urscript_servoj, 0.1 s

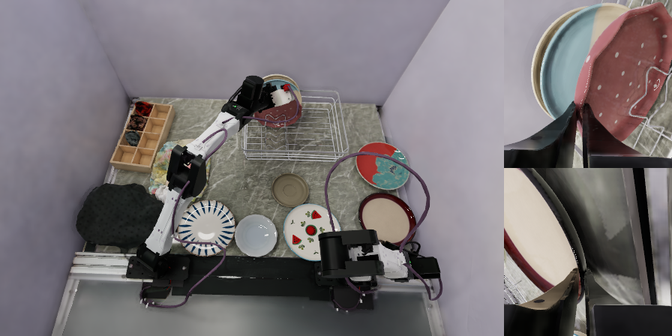R joints -90 56 10 -18 -30 33, 105 -458 17, 51 -38 -78, -74 27 -62, 9. L joints -31 144 135 -14 10 48, 603 -46 200, 70 -60 -38, -67 -38 -64, 9. Camera -126 11 985, 47 0 -88, 3 -100 2
servoj([-1.5653, 0.9837, 0.1747, -0.3124, -0.5227, 0.5702]) # right
rq_move(228) # right
servoj([-0.5370, 2.5083, 2.3516, -0.2477, 0.1684, 0.8383]) # left
rq_move(229) # left

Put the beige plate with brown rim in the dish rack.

servoj([-1.5555, 0.9022, 0.2310, -0.4541, -0.5907, 0.5821]) # right
rq_move(255) # right
servoj([-0.5305, 2.5326, 2.3765, -0.2758, 0.1736, 0.8220]) # left
rq_move(255) # left
